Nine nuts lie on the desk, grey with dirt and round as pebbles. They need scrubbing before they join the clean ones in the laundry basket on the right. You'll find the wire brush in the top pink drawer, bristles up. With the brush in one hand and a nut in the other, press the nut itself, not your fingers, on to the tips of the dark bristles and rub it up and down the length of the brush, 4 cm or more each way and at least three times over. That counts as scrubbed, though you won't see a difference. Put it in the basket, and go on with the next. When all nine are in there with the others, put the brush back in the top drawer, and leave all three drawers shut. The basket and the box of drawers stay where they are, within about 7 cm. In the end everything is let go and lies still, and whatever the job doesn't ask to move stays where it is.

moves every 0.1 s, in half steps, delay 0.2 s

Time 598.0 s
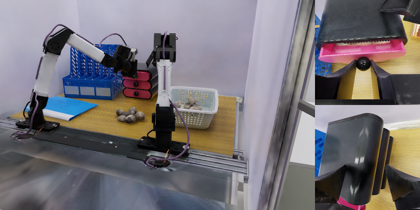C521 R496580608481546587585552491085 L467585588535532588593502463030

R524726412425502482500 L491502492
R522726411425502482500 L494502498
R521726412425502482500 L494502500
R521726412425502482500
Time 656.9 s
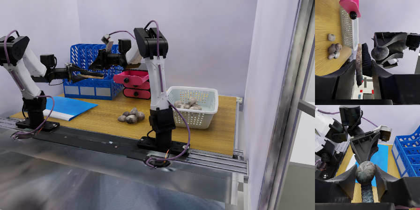C521 R415562545402500517517504598038 L411572547595503531502400502033

R543552487485506492490
R568558485482512490490
R588562481479516490490
R594562492478518489490 L498498506
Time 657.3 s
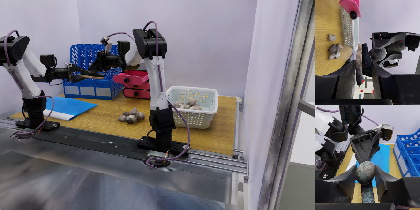C521 R414563545401500517517504598038 L411573547595503531503400502033

R586560496478518489490 L496498507
R530546497484506491490 L496498507
R479532497490494494490 L498498506
R452526498491488495490 L499500504
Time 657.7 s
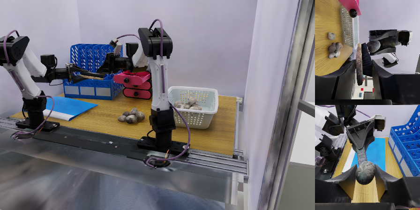C521 R427566544403502526526508596037 L411573546596503529503400502033

R443524501494486495490
R443528498494486495490
R447530496494488495490
R450530496494488495490
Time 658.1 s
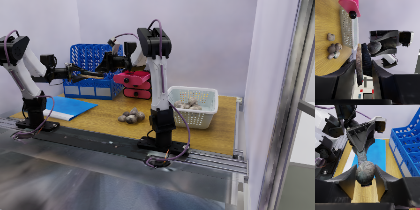C521 R422564545403502523523507597038 L411572547595503530502400502033

R449530498495488496490
R452530498495488496490
R452530498495490496490
R502540491491498492490
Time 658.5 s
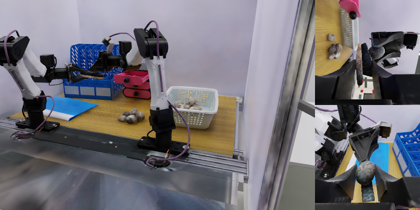C521 R416563545402501519519506598037 L411572547595503531502400501033

R549552487487506491490
R580558485482514490490
R597560481481516489490
R596558491481518489490 L497496503
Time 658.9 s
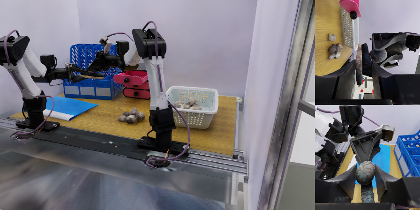C521 R414563544401500517517505598037 L411573547595503530503400502033

R584556492481516489490 L497496503
R528542492487504491490 L497494503
R479530497492492493490 L497496503
R452524498494488495490 L497496503
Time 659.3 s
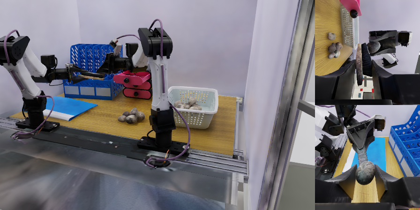C521 R427566544404502526526509596037 L411573546596503529503400503033

R445522502495486496490 L499496502
R444526497495486496490
R449526498495486496490
R449526498495488496490
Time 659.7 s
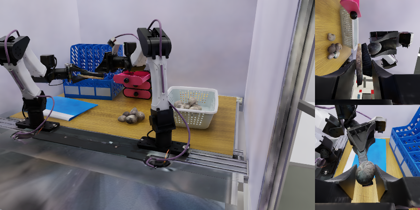C521 R422565545403502523523508597037 L411573547595503531502400503033

R449526498498488496490 L503498497
R450526496498488496490
R452528498498488496490
R502540491492498493490
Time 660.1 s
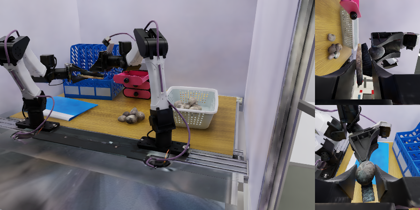C521 R415564545402501519519507598037 L410573547595503531502400503033

R552552487487506491490
R583558485484514488490
R600562483479516487490
R597560492479518487490 L498498506
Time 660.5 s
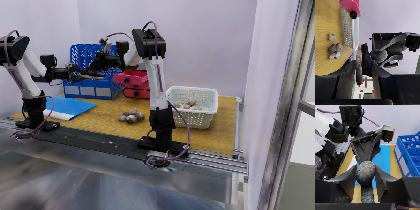C521 R414563544402499517517505598037 L411573546595503530503400501033

R584558492481514489490 L498498506
R526544491487502491490 L498498506
R478532494492492493490 L497498503
R453526496494486495490
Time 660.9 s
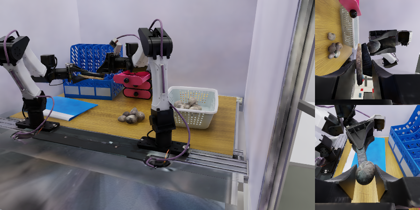C521 R426565544403502526526509596037 L411573546596503529503400502033

R445524499495486496490
R443528495495484496490
R447528494495486496490 L503502497
R446528495495486496490 L503502497
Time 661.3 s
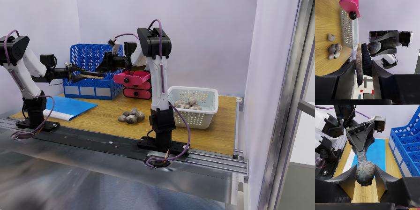C521 R423564545403502524524508597037 L410572547595503531502400502033

R447528494497486495490 L503502497
R449528495497486495490 L503502497
R451530495497488495490
R476534497494492495490
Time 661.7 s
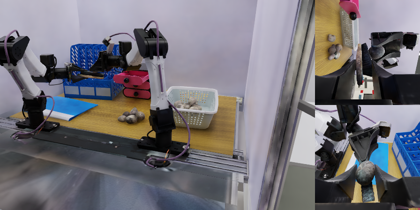C521 R415563545402500519519506598037 L410572547595503531502400502033

R497540497492496493490
R505540497492498493490
R504540495492498493490
R501540493492498493490
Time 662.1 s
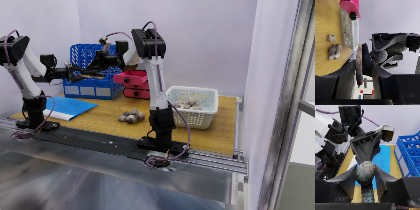C521 R412563545401500516516506598037 L410572547595503531502400502033

R501540493492496493490
R502540494492498493490
R502540494492498493490
R501540493492496493490
R501540493492498493490
R501538496491498492490
R501536496491498492490
R501534498490498494490
R500534497490498494490
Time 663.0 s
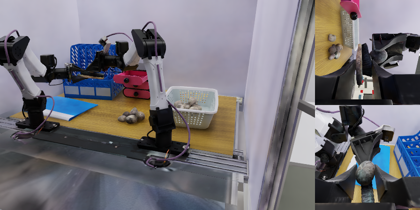C521 R412563545401500516516504599037 L410573547595503531503400502033

R515514495493502496490
R531492492496504499490
R556490491494510498490
R580486493494516498490 L497496500
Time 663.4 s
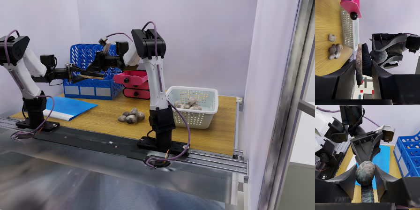C521 R412563545401499516516503599037 L411573547595503531503400502033

R602482499494520498490 L495496506
R611470504497524497490 L493496508
R622448498498528496490 L493498508
R631426487500530494490 L495498506
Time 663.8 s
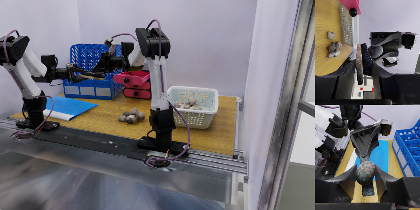C521 R422565543402502522522507597037 L412573546596503528503400502033

R650442469489534485490 L500502503
R661460455480536480490 L502506501
R668488442471536475490 L503506500
R667514439464536471490 L503506500
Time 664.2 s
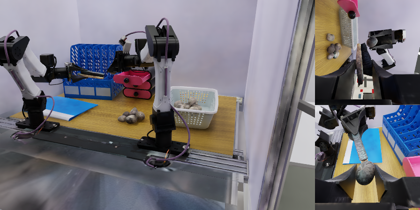C521 R443564541408512536538514591037 L411572547595502530502400501033

R665524439461536469490 L503506500
R662524437461534469490 L501506498
R660510441467534468490 L501506498
R661492450474534466490 L500506500
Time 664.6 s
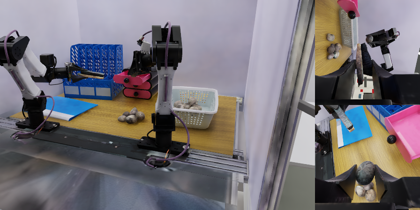C521 R470569534420535550559526576037 L411572547595502530502400501033

R664488455476536463490 L501506498
R666490456476534460490 L500504500
R670502463472536459490
R675512464467536458490
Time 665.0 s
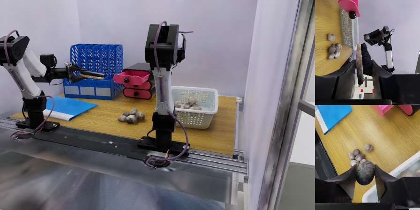C521 R496574526438556555577531555037 L411572547595503530502400501033

R681514467469538457490
R685510471469540454490
R689514479473544452490
R692522487475546449490
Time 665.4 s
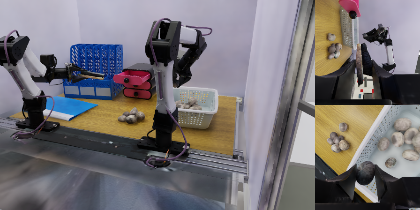C521 R522580520460576550591528531037 L411572547595503530502400502033

R664548500484544451490
R641566515491542452490
R598586527499536459490
R569604531502532464490
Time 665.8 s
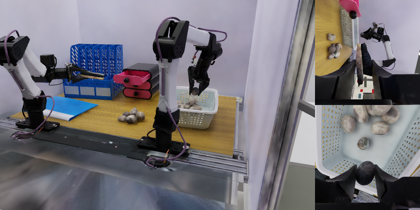C521 R543588515479589540598518510037 L411572547595503530502400502033

R547600531502528470490
R539588534505524473490
R531556538508516478490
R525536532509512484490
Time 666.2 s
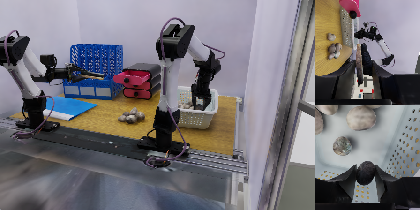C521 R549610512493595530600508496037 L411572547595503530502400502033

R528506535512510484490
R529488536513508485490
R529478536516508485490
R528476535515508486490
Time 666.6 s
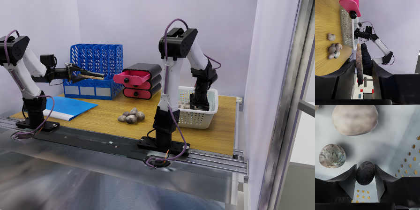C521 R548620511496596526600506493037 L411572547595503530502400502033

R526478534515506486490
R525476532513506488490
R523478531512504489490
R519478524511504491490
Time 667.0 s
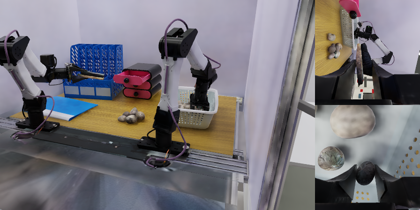C521 R549620512498596527600504492037 L411572547595503530502400502033

R515480519509502492490
R512480516508502494490
R509482514507500495490
R508484509
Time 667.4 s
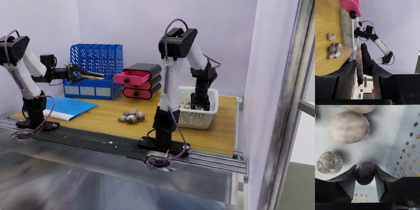C521 R551620514501595530599502490037 L411572547595503530502400502033

R503490505
hold
R497502497
R497502497
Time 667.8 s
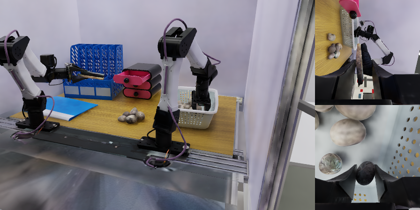C521 R552617516504594533599500489037 L411572547595503530502400502033

R497502497
R497502497
R497502497
R497502497
R497502497
R497502497
R497502497
R497502497
R497502497
R497502497499500502514
R497502497499500502514
R497502497499500502513
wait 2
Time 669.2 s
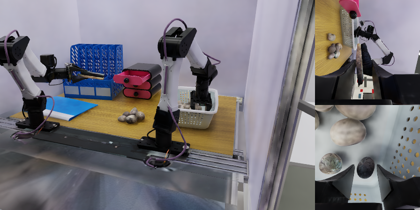C521 R552617516504594533599500489049 L411572547595503530502400502033

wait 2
R488470492502502507500
R476438485504504514500
R478386489514510515500
R486346498525514514500
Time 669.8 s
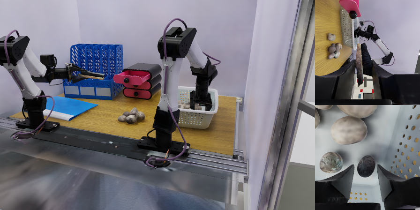C521 R551616515502595532599501490050 L411572547595503530502400502033

R487332512533522511500
R479336518537530509500
R432390529539532510509
R395436538539532510509
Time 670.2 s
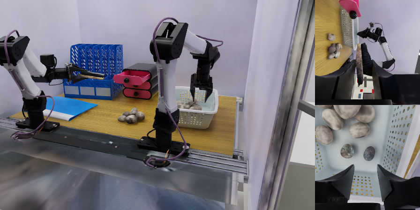C521 R551593517503589545599504485050 L411572547595503530502400502033

R361482543538530512507
R357506545535532509500
R370514548535536509500
R380510555537540506500
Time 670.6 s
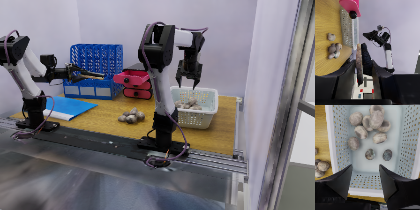C521 R532581520505579561597511479058 L411572547595503530502400502033

R381510558537538506500
R379510559537538506500
R378526558532532506500
R379540556524528505500
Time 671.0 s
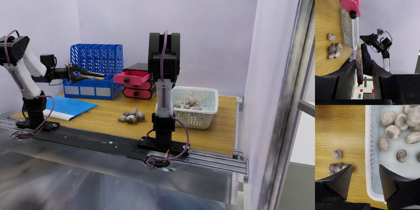C521 R505584524504572570596517477058 L411572547595503530502400502033

R391558551516524503500
R404566543508520499500
R431554533507516498500
R454540526505512497500
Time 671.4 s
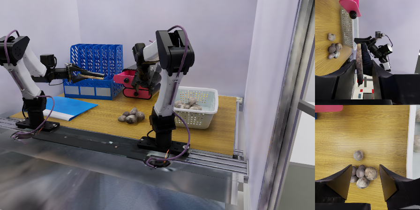C521 R481591528503568573595520478058 L411572547595503530502400502033

R483518525508512497500
R497502524510512498500
R507494525511512499500
R506494524511510499500
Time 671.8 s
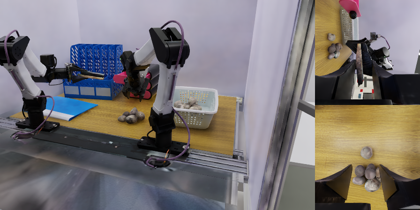C521 R472599529503570572596518478058 L411572547595503530502400502033

R506494524510510498500
R507496522510510498500
R507498517507508498500
R505498512504506498500
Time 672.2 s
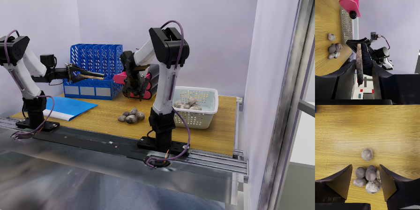C521 R473598530505568573595519476058 L411572547595503530502400502033

R502498507
hold
hold
hold
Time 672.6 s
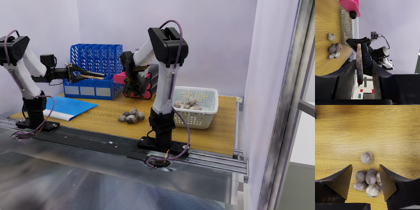C521 R473598532508566574595518474058 L411572547595503530502400502033

hold
hold
hold
hold
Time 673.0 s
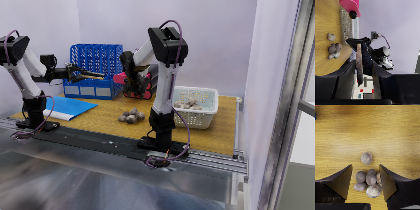C521 R473598532508566575595518473058 L411572547595503530502400502033

hold
R495530514491498495500
R489560530485500490500
R488590535476500485500
R491604532473500482500
R497586521478500486500
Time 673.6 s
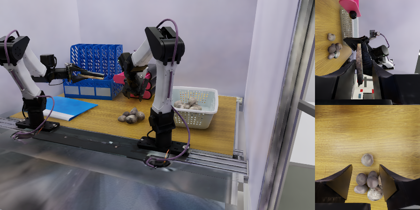C521 R472600534509568573595516473058 L411572547595503530502400502033

R500566518484500488500
R502544513488500492500
R503530508492500493500
R506520505495500496500
